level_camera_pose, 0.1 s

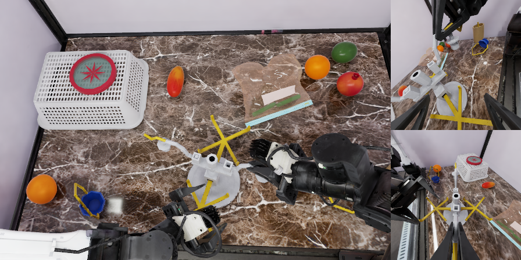R 77 603 183, -79 51 33, 38 -1 92, 9. L -15 672 117, 76 36 55, 47 29 -84, 94. Camera 850, -7 91 41, 100 7 0
R519651296421551533538499592009 L496668279576536555547529416094

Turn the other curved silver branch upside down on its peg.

R519653296421551534539499592000 L496668279576536555547529416095
